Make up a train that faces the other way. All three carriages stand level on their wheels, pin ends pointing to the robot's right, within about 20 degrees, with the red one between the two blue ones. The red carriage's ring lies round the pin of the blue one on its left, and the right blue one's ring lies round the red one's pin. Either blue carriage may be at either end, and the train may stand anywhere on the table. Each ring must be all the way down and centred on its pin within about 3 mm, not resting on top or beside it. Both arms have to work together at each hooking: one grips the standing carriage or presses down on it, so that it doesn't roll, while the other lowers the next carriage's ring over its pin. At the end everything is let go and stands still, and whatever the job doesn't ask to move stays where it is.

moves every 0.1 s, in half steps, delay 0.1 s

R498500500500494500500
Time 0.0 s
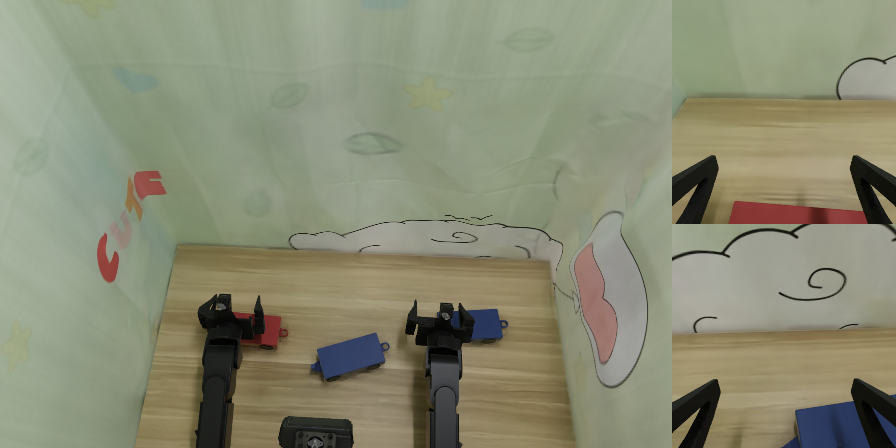C562 R555801356507537593600500492099e558797235 L438803361503540592600499497099e423797241

R494504498498488500500
R496506498498478500500 L491500478504506508500
R496506500498468500500 L486500457507512514500
R502508500498468496500 L475504431505514520500
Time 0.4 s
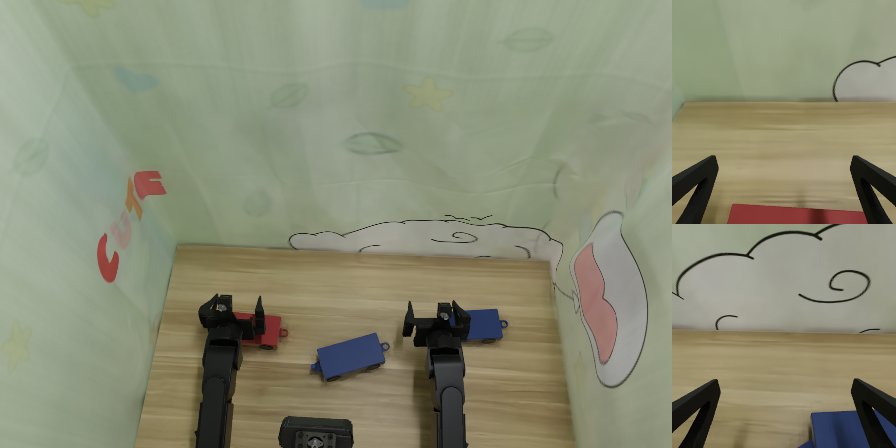C562 R551800356493536593600504506099e562796236 L438803359505538592600501494099e422797239

R504512502496472496500 L472502423503514524500
R498512502496478498500 L479492437505512522500
R496512504496476498500 L481486439507510524500
R490512502496470500500 L479488433505510530500
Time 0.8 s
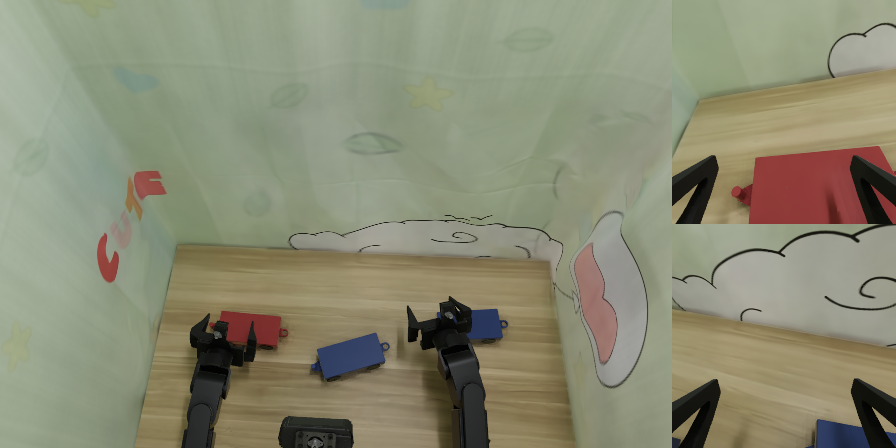C562 R549800356474536589596504527099e573792237 L434804346508536593598515486099e413792226

R504512504496480496500 L487494443503508522500
R504512504494480496500 L489492448503506522500
R486512501494468500500 L491488446505506530500
R492512504494464498500 L493488442506510534500
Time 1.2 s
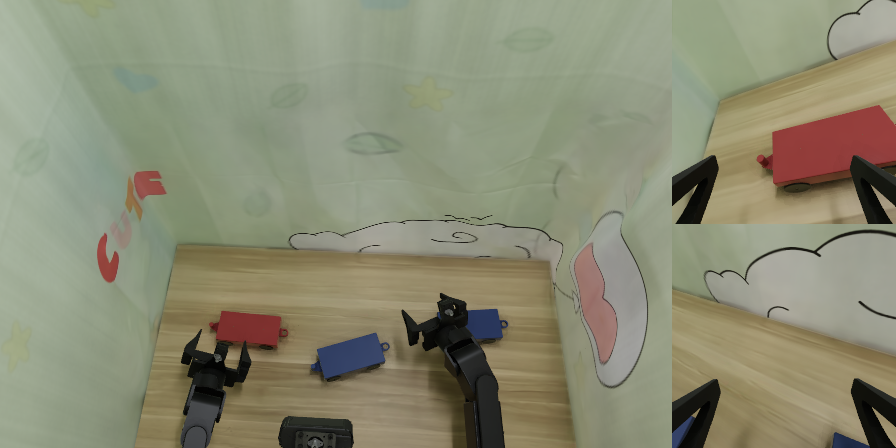C562 R546800356459536584590506542099e580790240 L431803337505535593594530483099e409787217

R500514506492466496500 L497496442504510532500
R496518506490468496500 L498490454508510532500
R490516504490468496500 L500490458508510532500
R492516504490466496500 L498494460506510532500
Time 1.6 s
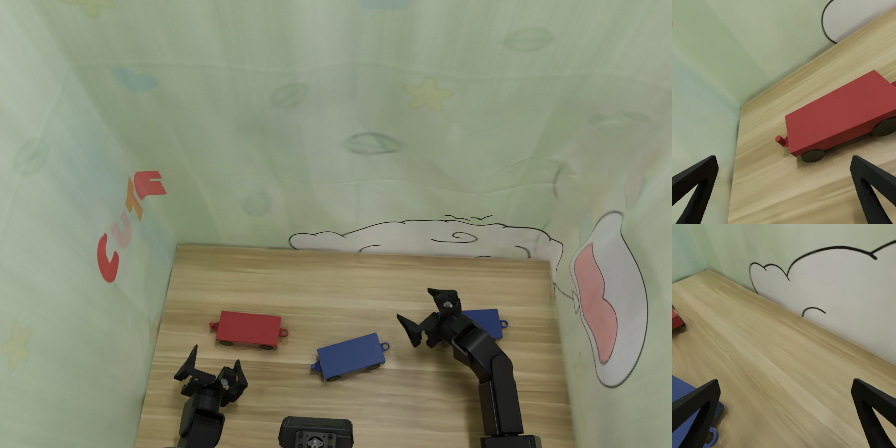C562 R540800356435538565573509568099e591783251 L429802326501531595581556481099e406781206

R492516504490466496500 L500494464508510532500
R496518508488468493500 L500494468508510532500
R490518504486468495500 L503496470505510530500
R490514506488468493500 L501496472507512530500
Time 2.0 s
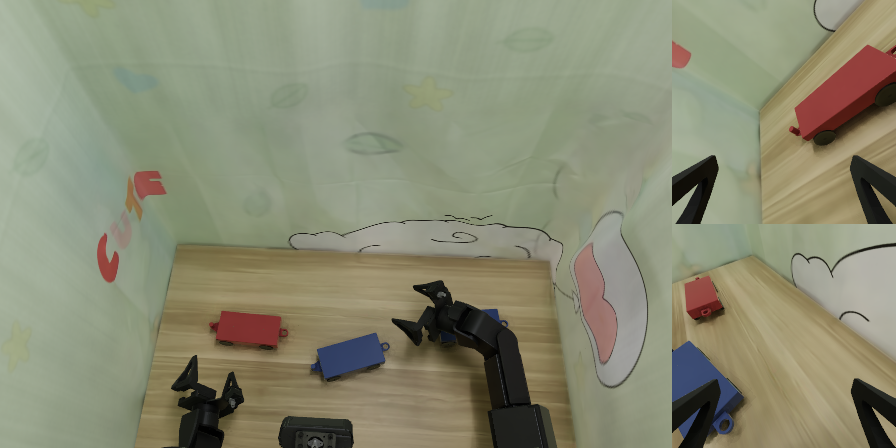C562 R534800356420541543551512585099e595777264 L428801320499525597564574482099e404776201

R490516506488470493500 L501498474507512530500
R488514507486470491500 L501504474504510532500
R484514507486468491500 L501508474504510532500
R478512507486468491500 L499510476504512532500
